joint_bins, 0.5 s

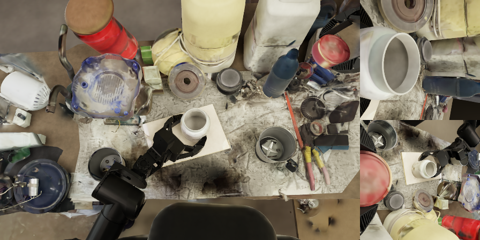R joints 69 -109 -85 -88 -46 13 92, 454 -287 328, -8 67 -74, 99 14 2, 75. L joints 16 24 -21 -136 6 38 -17, 380 7 43, 64 -67 -38, -73 -69 0, 88. Camera 145 6 868, 29 6 -95, -1 -100 -7

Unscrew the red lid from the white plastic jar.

132 138 117 127 131 136 134 90 128 128 128 128 128 128 128 128
